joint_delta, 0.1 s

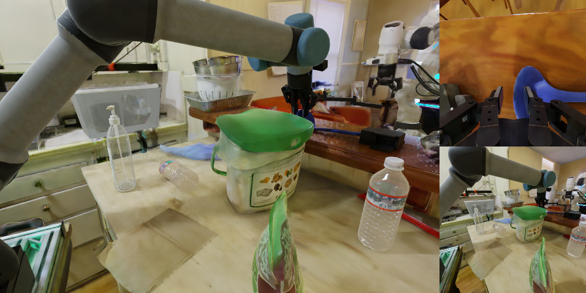R joints -189 -44 55 -120 -75 -14, 887 58 212, 37 21 -91, 17 -97 -16, 30. Camera 244 -499 378, 47 82 -34, 86 -50 -2

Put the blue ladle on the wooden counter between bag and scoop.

R495477504520502495504
